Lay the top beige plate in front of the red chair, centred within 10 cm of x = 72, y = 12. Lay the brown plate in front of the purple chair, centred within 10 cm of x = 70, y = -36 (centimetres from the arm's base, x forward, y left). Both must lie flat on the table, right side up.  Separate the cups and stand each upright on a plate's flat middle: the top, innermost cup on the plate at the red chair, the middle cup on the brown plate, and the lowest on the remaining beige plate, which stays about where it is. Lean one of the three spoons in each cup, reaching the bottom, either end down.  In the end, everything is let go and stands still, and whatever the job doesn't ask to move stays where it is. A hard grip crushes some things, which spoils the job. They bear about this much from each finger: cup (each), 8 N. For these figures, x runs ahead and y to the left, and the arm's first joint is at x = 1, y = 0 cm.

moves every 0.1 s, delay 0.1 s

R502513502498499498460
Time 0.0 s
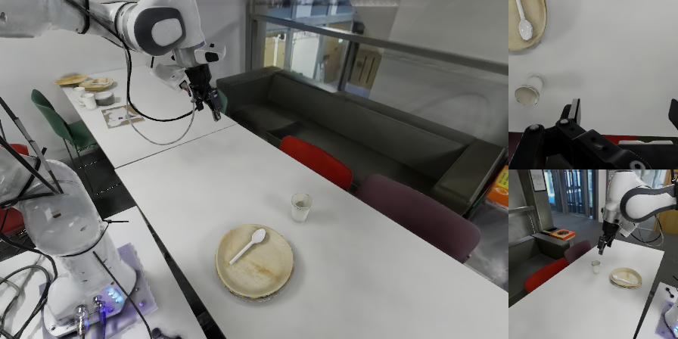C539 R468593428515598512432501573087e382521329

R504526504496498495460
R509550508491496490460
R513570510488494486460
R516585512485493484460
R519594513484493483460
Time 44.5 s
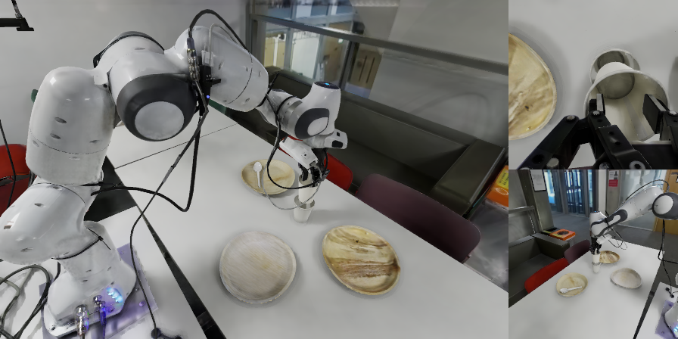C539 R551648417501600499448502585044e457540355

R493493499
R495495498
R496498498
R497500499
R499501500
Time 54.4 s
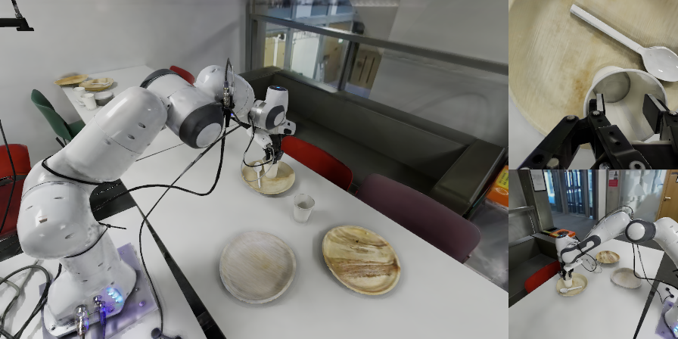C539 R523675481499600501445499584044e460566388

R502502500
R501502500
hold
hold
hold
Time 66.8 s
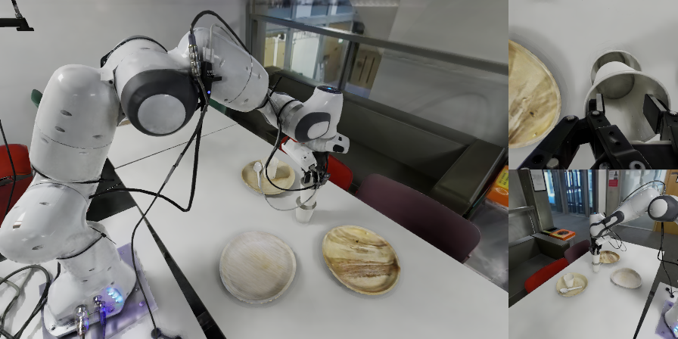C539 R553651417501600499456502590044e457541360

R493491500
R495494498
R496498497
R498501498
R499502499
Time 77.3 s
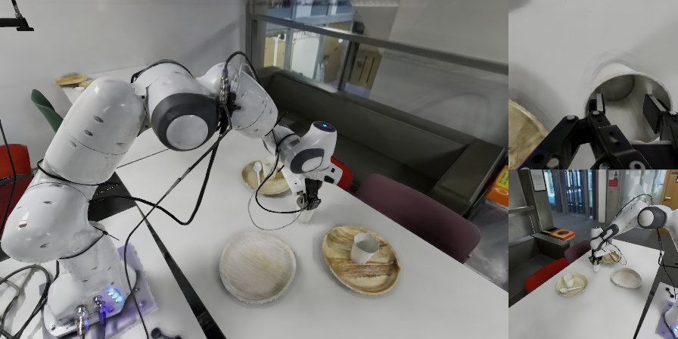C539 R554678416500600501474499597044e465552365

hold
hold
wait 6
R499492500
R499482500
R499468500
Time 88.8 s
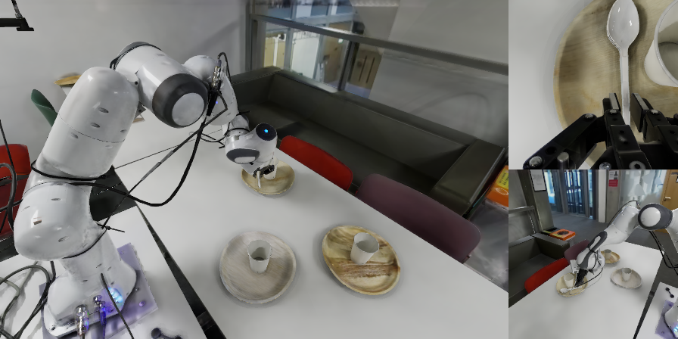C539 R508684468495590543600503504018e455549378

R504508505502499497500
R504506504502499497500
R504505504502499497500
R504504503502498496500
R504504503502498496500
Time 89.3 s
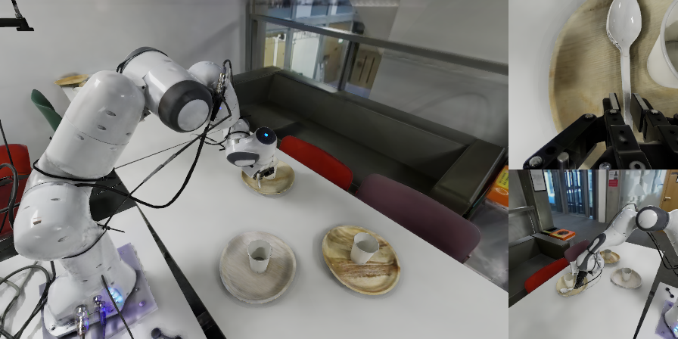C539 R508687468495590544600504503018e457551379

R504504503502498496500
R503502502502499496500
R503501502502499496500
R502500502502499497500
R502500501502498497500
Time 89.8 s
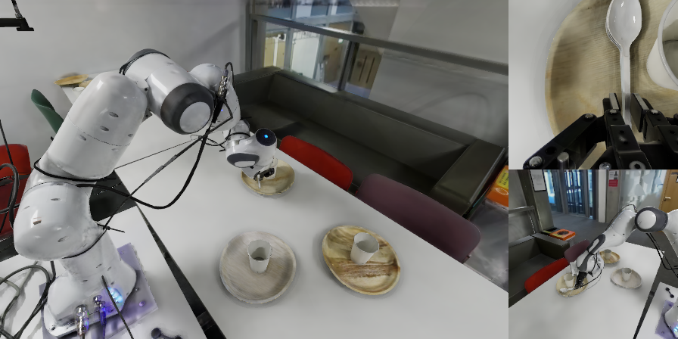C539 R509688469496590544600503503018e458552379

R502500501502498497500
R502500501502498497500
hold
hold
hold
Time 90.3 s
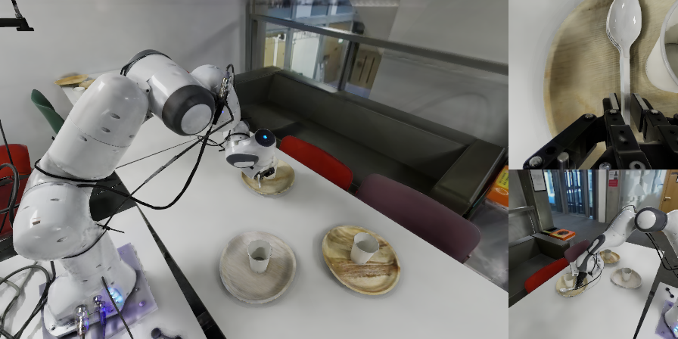C539 R509688470497589546600501505018e458553379

R500500498
R499500498
R499500498
R498500498
R499500498
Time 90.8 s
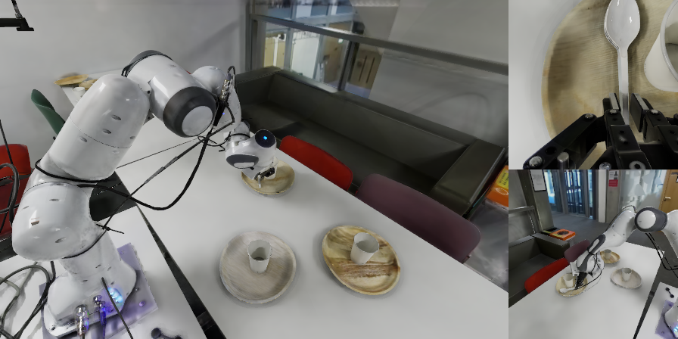C539 R510688469497589546600501505018e459553378

R499499499
hold
R500498500
R500498500
R500498500
R500498500
R500498500
R500498500
R500498500
R500498500
R500498500
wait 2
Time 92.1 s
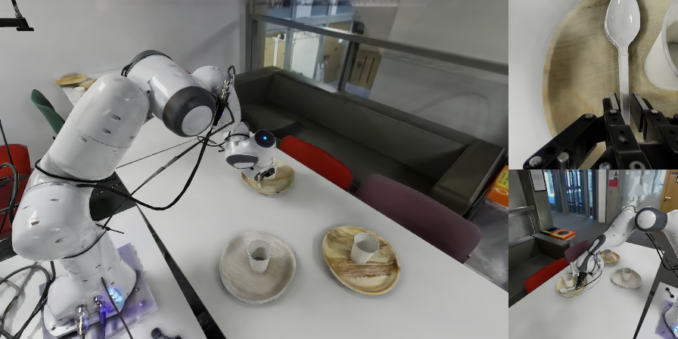C539 R510688469497589546600500505018e459553378

hold
hold
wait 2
R499500500499500500482
R499500500499500500482
R499500500499500500485
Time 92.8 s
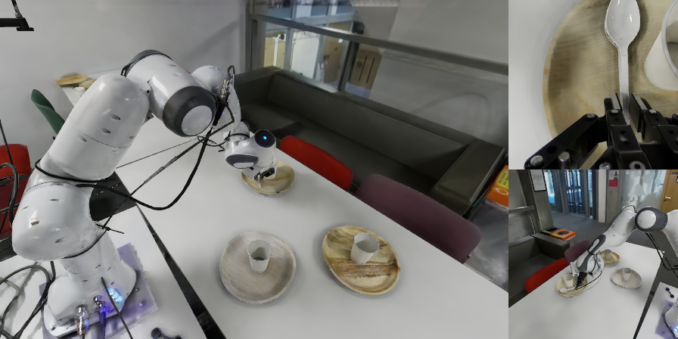C539 R510688469497589546600500505007e458553378

R499500500499500500493
R500500499499500500495
R500500499499501500495
R501501499499501500495
R500501499
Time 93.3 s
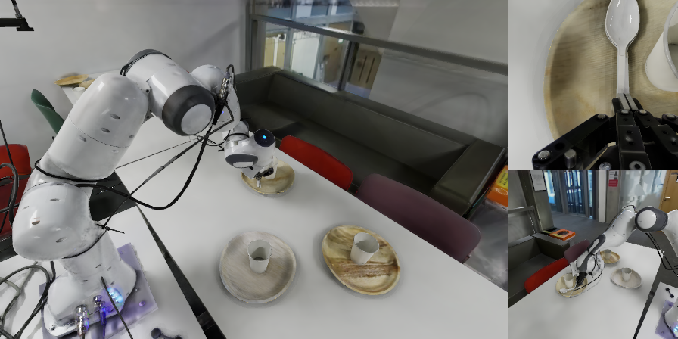C539 R509688469498589545600500506001e458553379

hold
hold
hold
hold
hold
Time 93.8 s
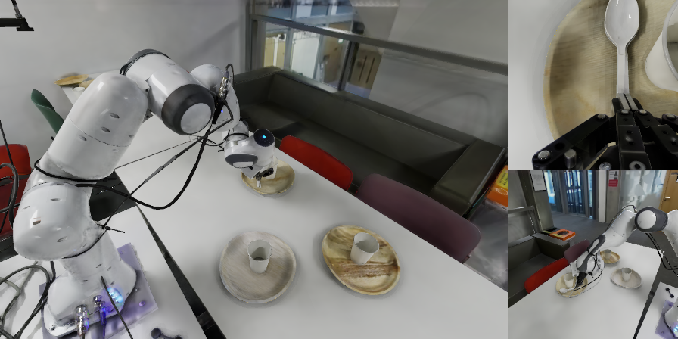C539 R509688469498589545600500505001e457552379

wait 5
R500493500
R500485499
R500472497
R500462494
R497449493498499501500
R493441492496499501500
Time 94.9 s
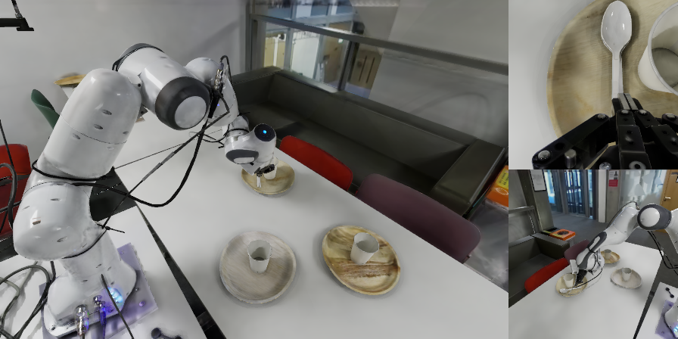C539 R510680469498589545600500505001e453547378

R489452496492499500540
R484467500489500499540
R482482503487500499537
R482492506486500499528
R489499504490499499518
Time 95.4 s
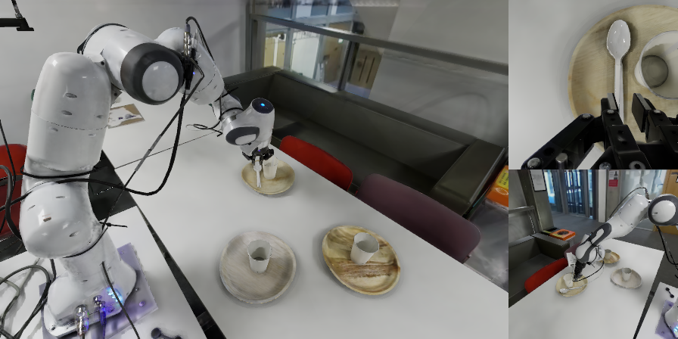C539 R505666469498594534600501504031e443538378

R496501503494499499509
R502502502
R505502500
R505502501
R504501503
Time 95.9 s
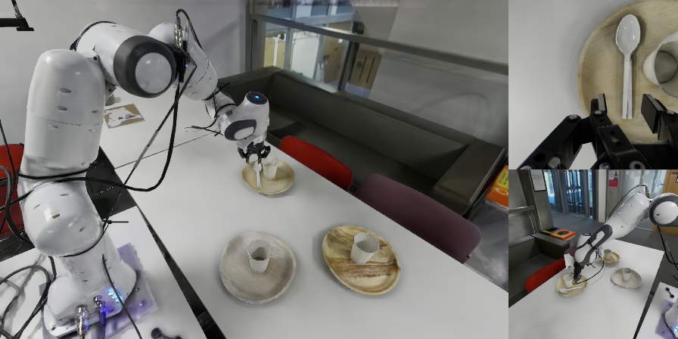C539 R503665468499596529600500504041e439537380

R503501504
R502502504
R502503504
R501504503
R501504503
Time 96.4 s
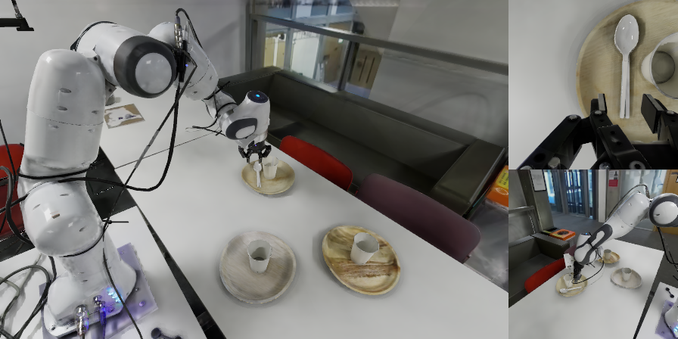C539 R504665469499596529600500505041e440537380

R501503502
R500501502
hold
hold
hold
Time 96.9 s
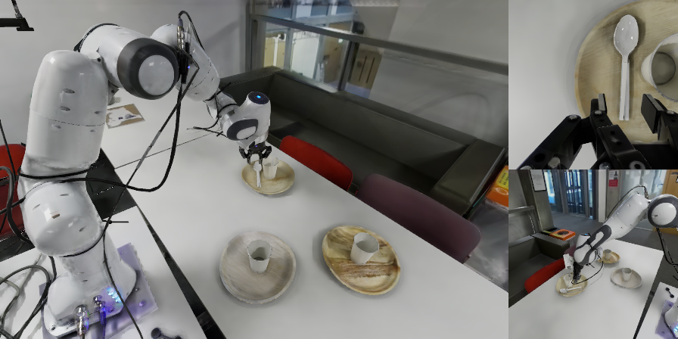C539 R504666470498596529600500505041e440538380

hold
hold
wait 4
R502508495503501495473
R503517492506501490473
R504527487509501485476
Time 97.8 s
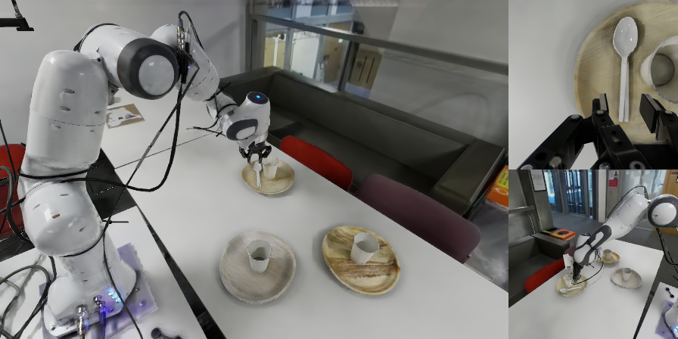C539 R505666470500595530600498505033e441538380

R503535483511500482486
R504539480511499480500
R506537479510499480500
R506528482507499485500
R506525487505500489500
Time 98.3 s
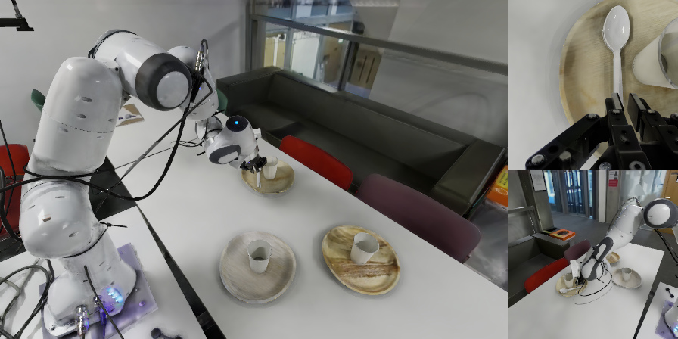C539 R506679466522587543597475501013e448543380

R507520492503499492500
R506516495502499494500
R505515497501499495500
R506514498500498496500
R506513499500498496500
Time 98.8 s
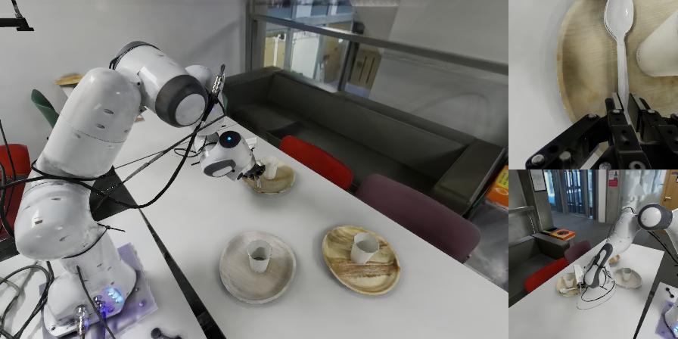C539 R506685465526585546596471499013e454550380

R507513500500498496500
R507510500500498497500
R506510499499498497500
R506509499499498497500
R506508498499498497500
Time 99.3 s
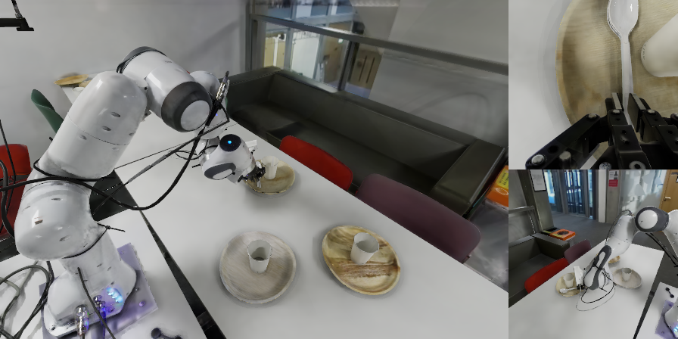C539 R507687465526585546596471499013e456552381

R505509497499498497500
R505508497499498496500
R505506497499498496500
R505505497499498496500
R504504497499498497500
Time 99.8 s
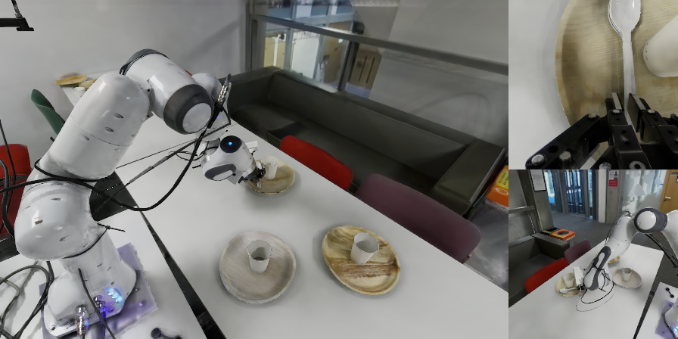C539 R507689466526585546596471499013e457553381

R504503497499498497500
R504504496499498497500
R504503496499499497500
R503503497
R503502497
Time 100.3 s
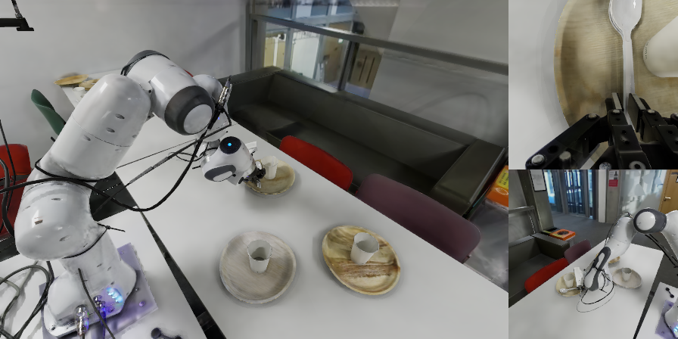C539 R507689465527584546595469501013e457554382

R502501498
R502501498
hold
hold
hold
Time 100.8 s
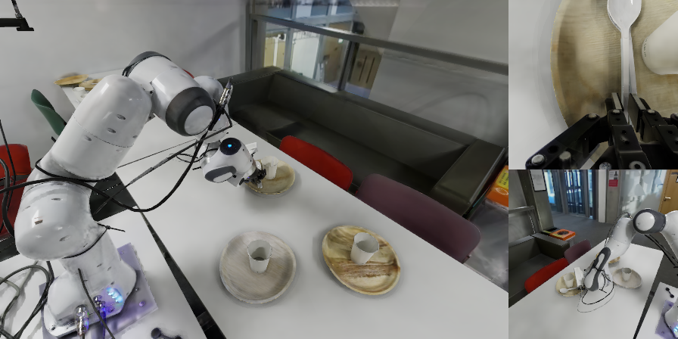C539 R508690465528584546595468501013e458555382

hold
R499499501
R498499501
R498499501
hold
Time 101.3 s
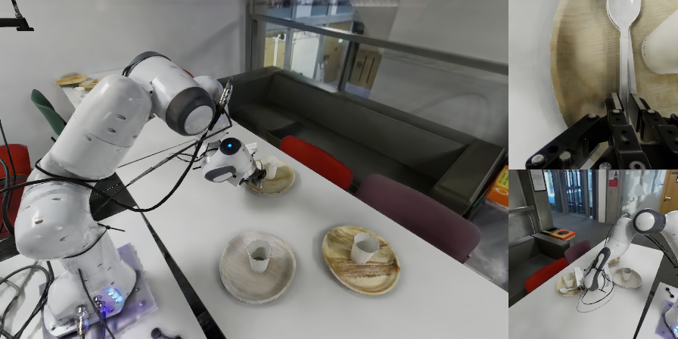C539 R508690465528584546595468501013e457555382

hold
hold
hold
hold
R500499499500500500487
R500499499500500500487
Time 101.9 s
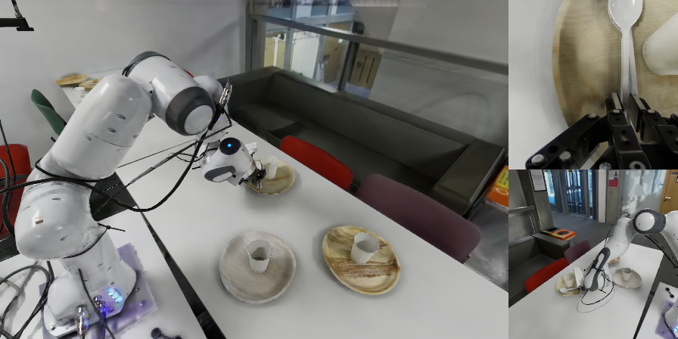C539 R508690465528584546595468501011e457555382

R500499499500500500489
R500499499500500500494
R500499499500500500495
R500499500500500500495
hold
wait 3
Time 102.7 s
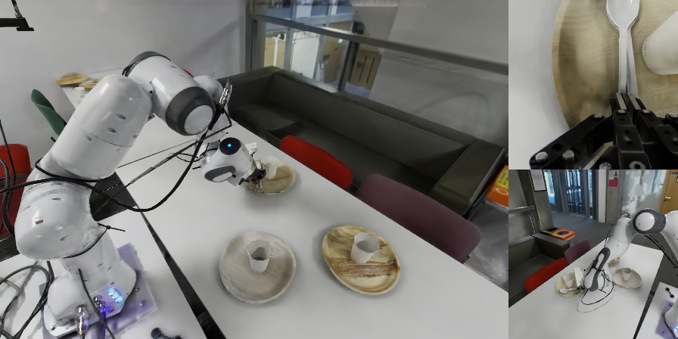C539 R508690465528584546595468501005e457554382

hold
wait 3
R498492500
R498483500
R495469501
R491459501
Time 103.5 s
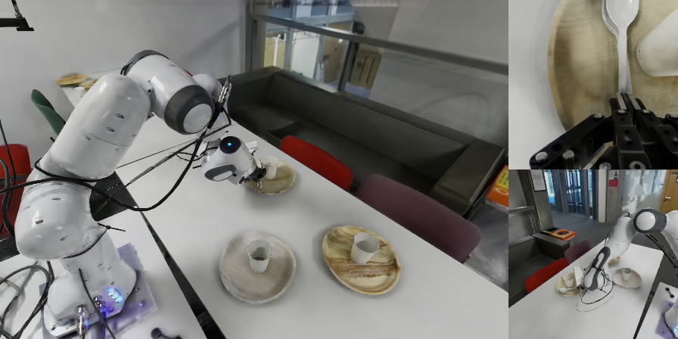C539 R509686465530584546594466500005e455551381

R487446498
R486436493
R501439475495496502495
R517445458491494501495
R537461440486491500495
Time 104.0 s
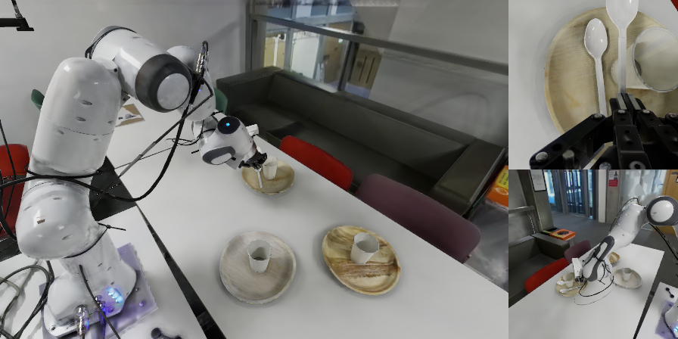C539 R510666464529584545594466503005e445539376

R550474430483488500495
R556484428481486500495
R559489431480485499495
R561491435480485499495
R562492437481484499495
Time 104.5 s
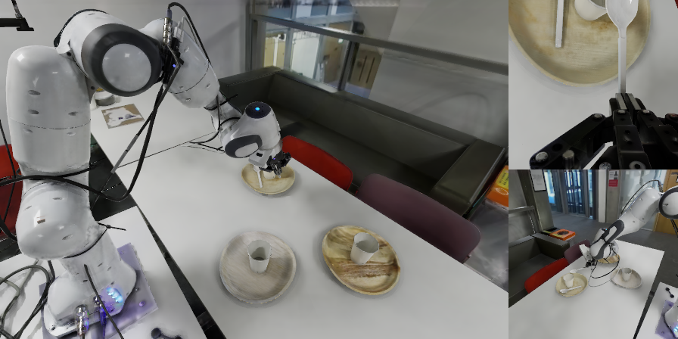C539 R533656437526592530592467523005e440531367

R564492439481484499495
R566493438480484499495
R569495437480484499495
R571498437479484500495
R573500437479484500495
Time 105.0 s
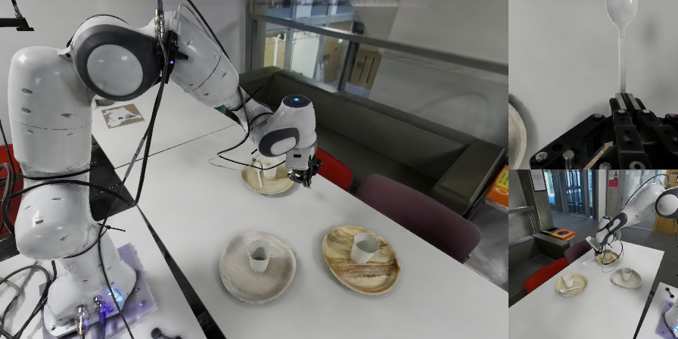C539 R553649415525596514585471544005e443532364

R575500436479484500495
R576501436479484499495
R577501435479484499495
R577501434479484499495
R578500434479485500495
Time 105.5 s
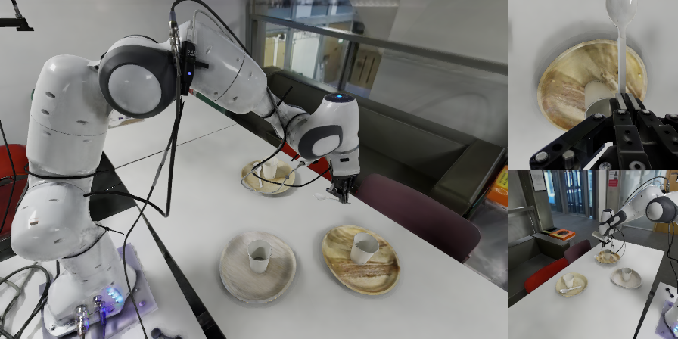C539 R580643388527596494574483565005e455541362

R574501437480486500495
R571502441481487500495
R559505453484489500495
R548507463487491500495
R533510477490494501495
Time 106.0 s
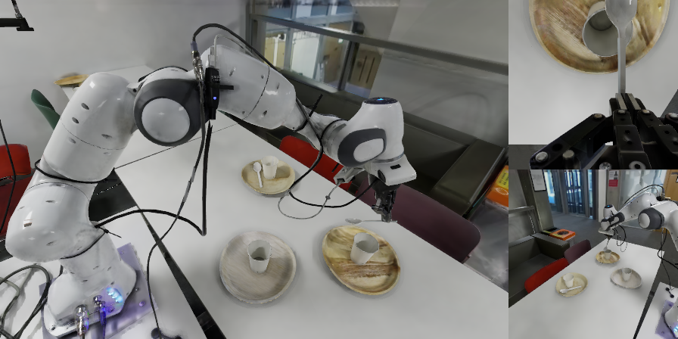C539 R602639368531593481564495577005e465551361

R521511487493496501495
R513511492495497501495
R508511494496498501495
R506510493496498502495
R505510492496498502495
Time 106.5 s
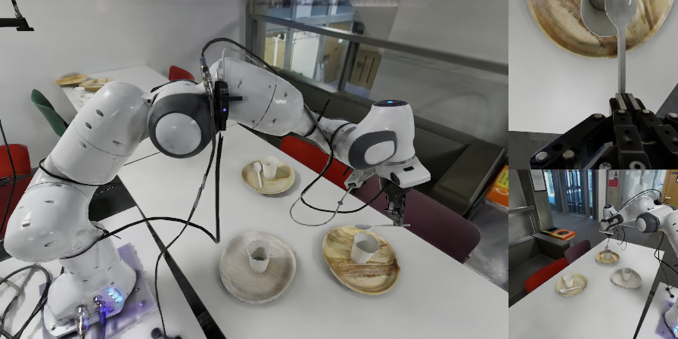C539 R606639366531592479562497579005e469557360

R505510493497499501495
R504508495
R502505498
hold
R499498503
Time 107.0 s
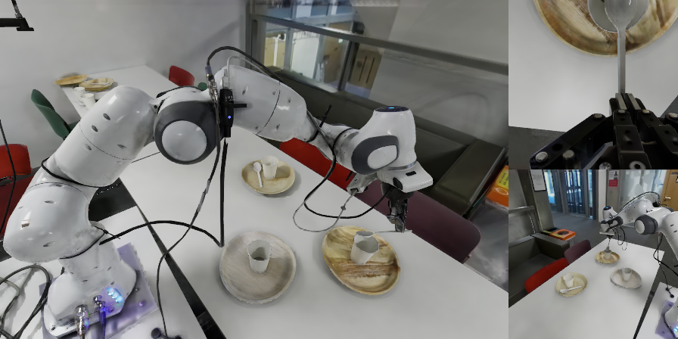C539 R607642364531592476561500579005e471559360

R499497503
R498498502
R497499500
R497500499
R497500499
R497500500
R497500500
R497500500
R497500500
R497500500
R504500496496500496495
R511501492493500491495
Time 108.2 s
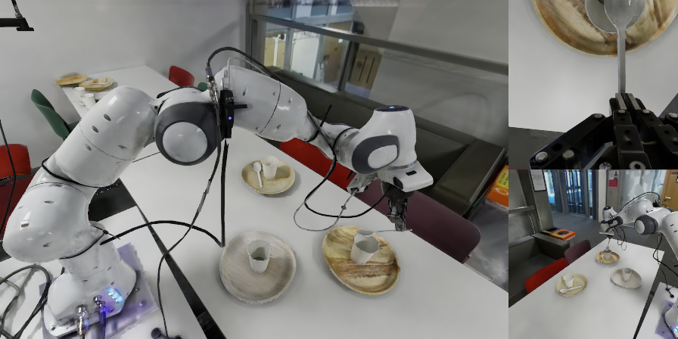C539 R607642364531592476561501580005e471559361

R510510495490501487495
R506520499489501484495
R498531507489501483495
R493537512489500483495
R493535510491500486495
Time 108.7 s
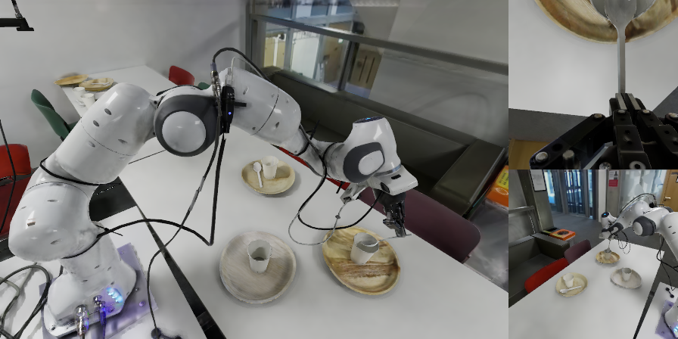C539 R608649363544582464561502579005e469560366

R496531507494500489495
R501525503497500492495
R506520500499500494495
R509511499500499495495
R510504501500499495495
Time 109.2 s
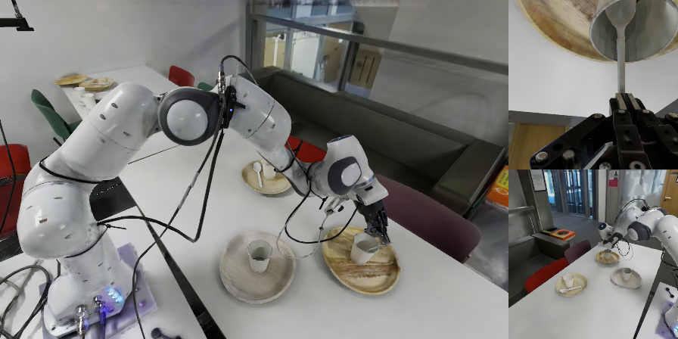C539 R604660365548578460562503579005e468562372

R510500502500499495495
R510498503500499495495
R510498503500499496495
R509498503499499496495
R508499503499499496517
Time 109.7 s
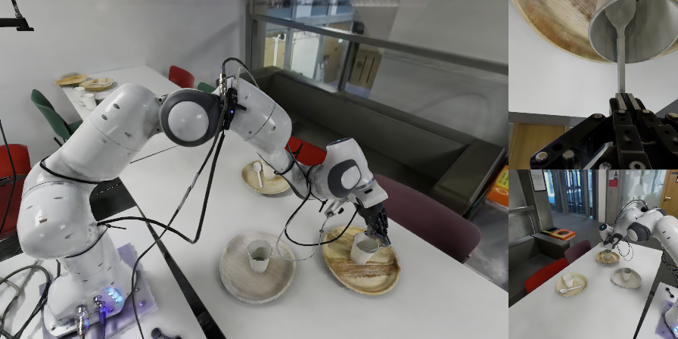C539 R605660364550577460562501579005e468563373

R506500503499499497517
R505501503500499498516
R503500501500500500506
R503499499
R502498499
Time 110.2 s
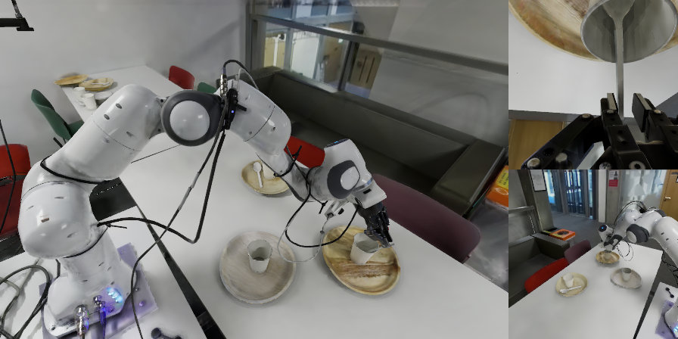C539 R606661365552576460561500579022e468564374

R501499499
hold
R499501498
R499501498
R499501499
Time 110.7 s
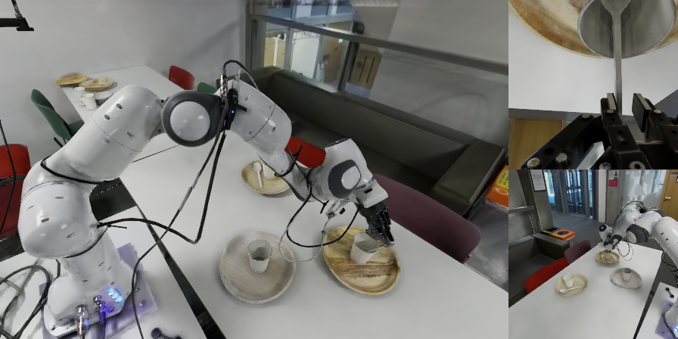C539 R607660365552575460561500579022e468564374

R499501501
R498501502
R498501502
R499501501
hold
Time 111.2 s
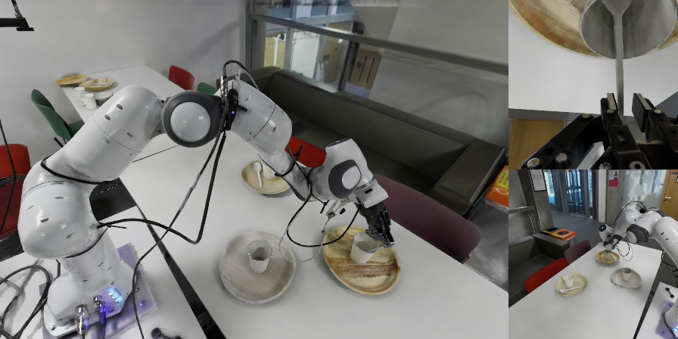C539 R607660365552576460561500579022e469564374

hold
hold
hold
hold
hold
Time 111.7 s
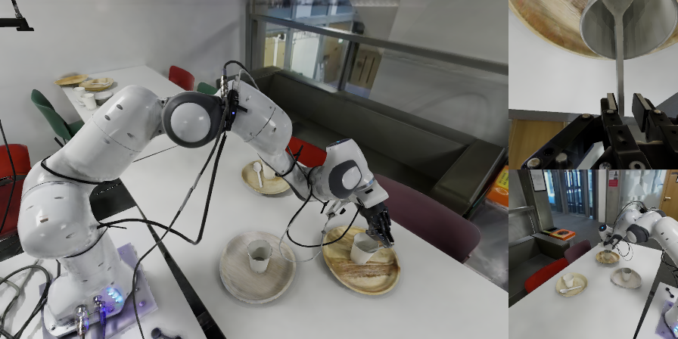C539 R607660365551576460561500579022e469564373

R494489505
R488479509
R482464513
R475453516
R465445520501502501500
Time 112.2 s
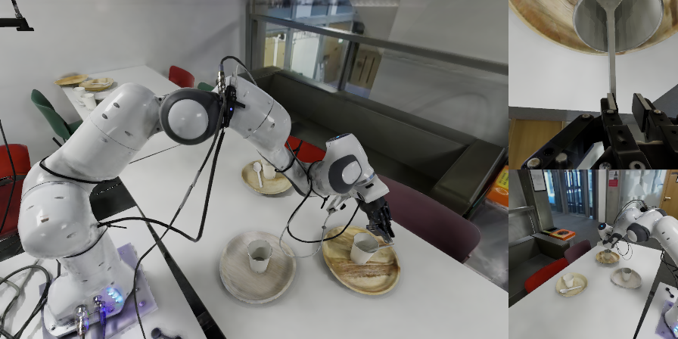C539 R606654369552576461561499579022e466560374

R458441523502503502500
R444463535507507505518
R431486547512511508518
R423509557516514510515
R420520563518516510506
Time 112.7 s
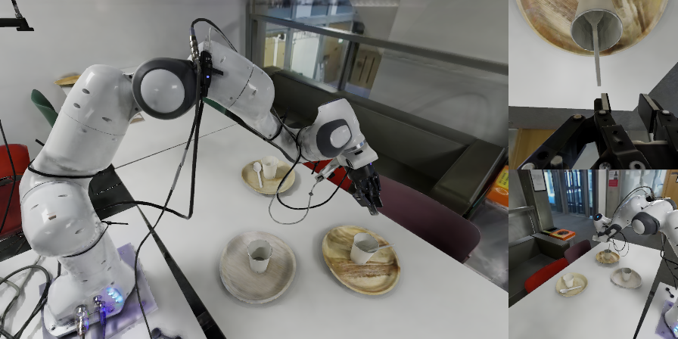C539 R591641385544582465566496575040e456548376

R421523563518517510500
R423521561519518509500
R425519559519519509500
R426517557519520509500
R426516556518520510500
